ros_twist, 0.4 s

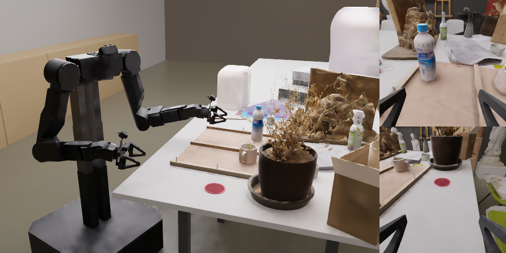R 533 -156 130, 85 49 -20, 50 -87 0, 100. L 574 474 154, 88 45 -18, 46 -89 0, 99. Base. Camera 1527 -1168 787, -55 76 -34, 81 59 0

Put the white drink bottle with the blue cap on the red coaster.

right_twist: {linear: {x: 0.000, y: 0.000, z: 0.000}, angular: {x: 0.00, y: 0.00, z: 0.00}}
right_gripper: {position: 0.099}
left_twist: {linear: {x: 0.022, y: 0.020, z: -0.008}, angular: {x: 0.02, y: -0.02, z: 0.01}}
left_gripper: {position: 0.099}
cmd_vel: {linear: {x: 0.001, y: 0.000}, angular: {z: 0.000}}
